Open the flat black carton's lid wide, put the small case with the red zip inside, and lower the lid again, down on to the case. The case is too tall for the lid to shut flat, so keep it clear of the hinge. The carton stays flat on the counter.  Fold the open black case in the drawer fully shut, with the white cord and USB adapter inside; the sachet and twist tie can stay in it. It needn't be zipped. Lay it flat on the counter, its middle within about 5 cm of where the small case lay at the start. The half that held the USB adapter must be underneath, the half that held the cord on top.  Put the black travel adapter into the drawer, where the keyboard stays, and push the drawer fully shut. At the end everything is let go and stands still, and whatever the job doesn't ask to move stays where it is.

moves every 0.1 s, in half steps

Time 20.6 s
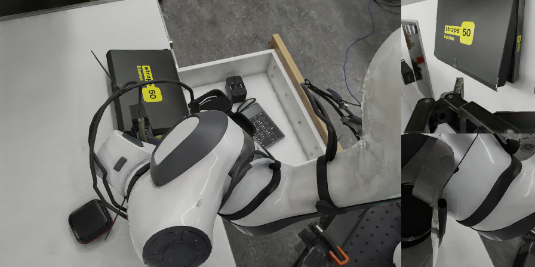C560 R470635329470560574514579441081e585527278

R388522506531472492500
R398522519526480495500
R426510523518488498500
R450494520514494498500
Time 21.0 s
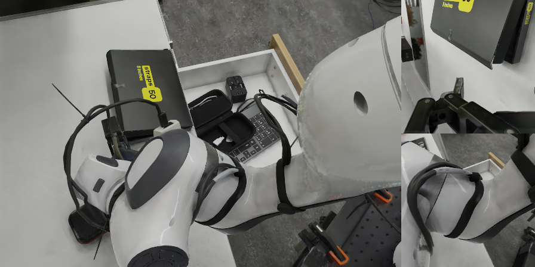C560 R459641329464556575522583449081e576533279

R470482518512496499500
R480476515512498501500
R486474514512498499500
R488476514512498499500
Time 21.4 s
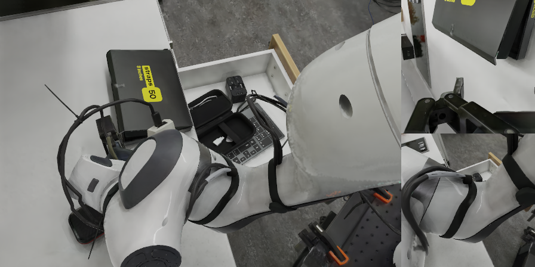C560 R457640330463554576522584451081e575535280

R491482511510498499500
R495490507506500499500
R499496504
hold
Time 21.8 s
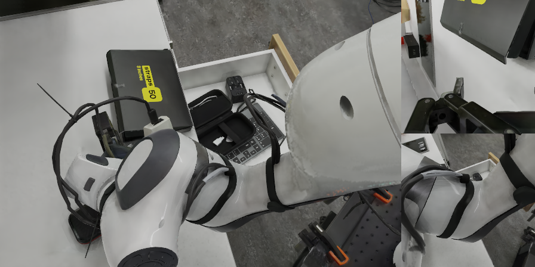C560 R456638331463552577523586454081e574535280

hold
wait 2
R494504519
R489508540
R483514561
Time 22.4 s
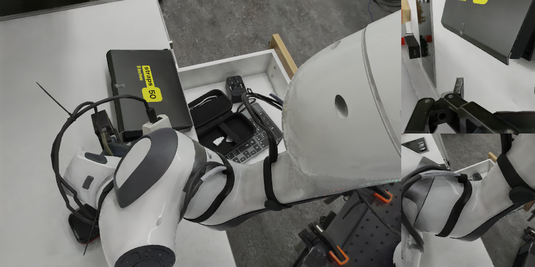C560 R455639333464551578522586454081e574536280

R481518575
R477522575
R474524570496494500500
R477518545494494501500
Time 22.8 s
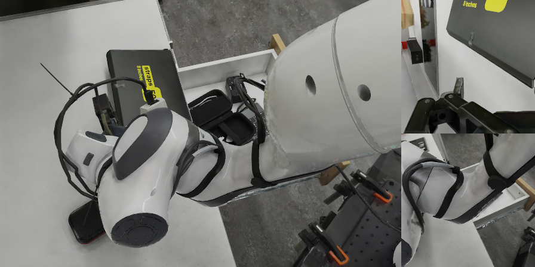C560 R453641344465550579522587455081e571539284

R483514524494494501500
R493496509494498501500
R502480502492502501500
R510468503492508501500
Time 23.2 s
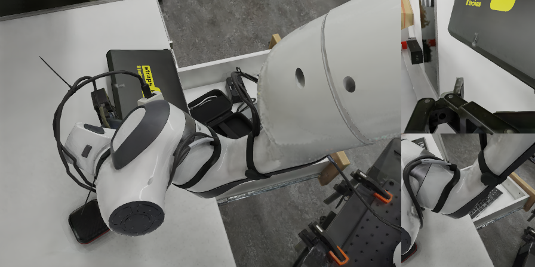C560 R452640346465550579522586455081e570540285

R519460504490512499500
R527452505492514499500
R533448506492516499500
R541444507492518499500
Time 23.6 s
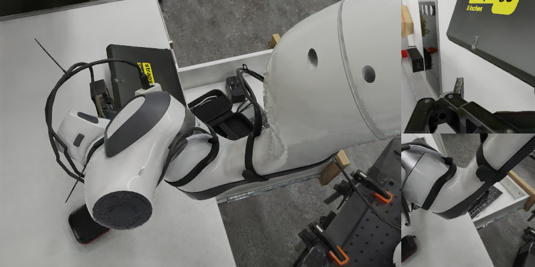C560 R453635348470553580519585451081e572538284

R547442506492522497500
R555442507490526497500
R561442507490528497500
R567442508488528499500
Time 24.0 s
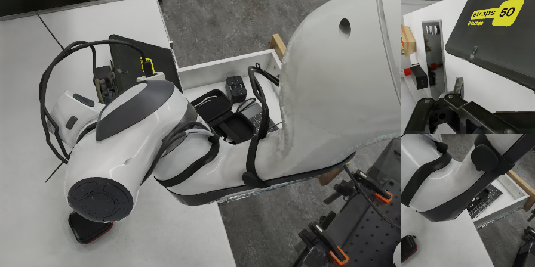C560 R459628349481555581514583447081e575535283

R572442509488530499500
R582442512486532500500
R593442515486534500500
R605444515486538500500
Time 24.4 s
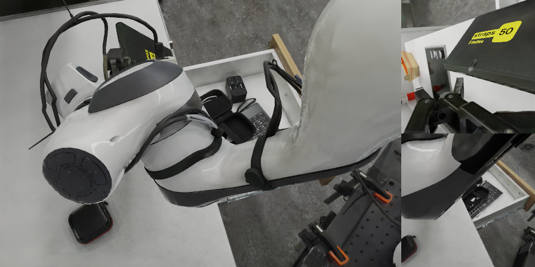C560 R468620352495559581504581441081e579532282

R615448516484538500500
R623456515484540500500
R629464516484540502500
R633472516484540502500
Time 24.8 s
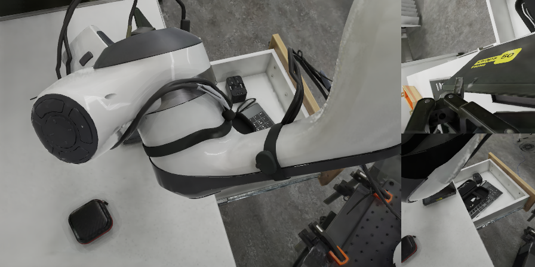C560 R483614356511563577492577437081e584528282

R633482516484540504500
R625490513487538506500
R616498510487534506500
R603502505489532507500
